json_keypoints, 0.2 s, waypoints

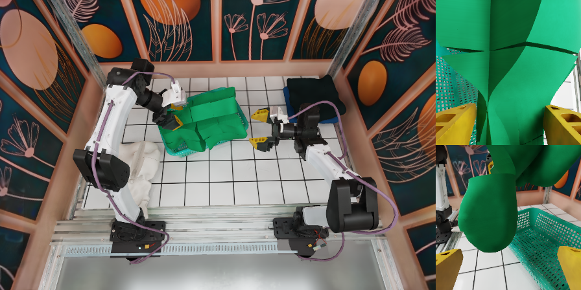R 291 -125 250, 16 98 -8, 99 -17 -2, 93. L 331 131 277, 4 -65 -76, -100 -7 0, 59. Camera -165 5 946, 49 0 -87, -2 -100 -1
{"right": {"points": [271.3, -242.5, 259.0, 235.2, -115.1, 250.7, 346.6, -133.9, 248.8]}, "left": {"points": [326.2, 209.1, 368.3, 291.9, 128.1, 277.6, 371.0, 133.6, 277.3]}}

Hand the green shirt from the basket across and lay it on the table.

{"right": {"points": [271.2, -242.5, 259.0, 235.2, -115.2, 250.5, 346.6, -133.9, 249.0]}, "left": {"points": [316.6, 211.8, 375.1, 298.3, 131.0, 285.2, 344.7, 133.9, 285.2]}}
